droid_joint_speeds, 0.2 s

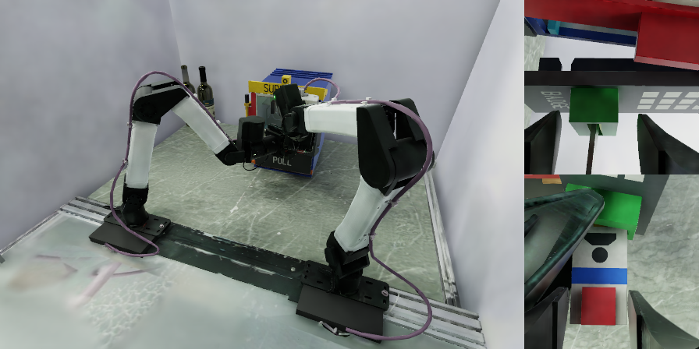R joints 45 79 59 -22 36 27, 315 -110 193, 84 2 -54, 2 -100 1, 33. L joints -52 110 53 50 -21 -95, 364 -92 182, 87 -49 -11, 12 0 99, 45. Camera -447 -266 627, 77 29 -58, 35 -94 0

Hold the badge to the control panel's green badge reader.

[0.00, 0.00, 0.00, 0.00, 0.00, 0.00, 1.00, 0.01, 0.01, 0.00, 0.01, 0.01, 0.00, 0.48]
